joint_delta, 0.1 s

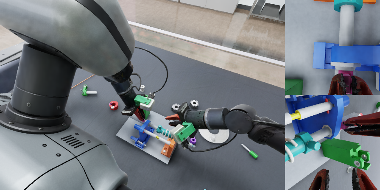R joints 27 120 -48 6 -40 -109, 336 -124 187, -1 76 -65, 16 64 75, 17. L joints -25 153 -56 23 63 -11, 332 -4 119, 1 -49 -87, -100 -3 1, 6. Camera 4 -197 696, 57 33 -76, 50 -87 0

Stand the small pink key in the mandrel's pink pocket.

R500500500500500500499 L493503485469493551494
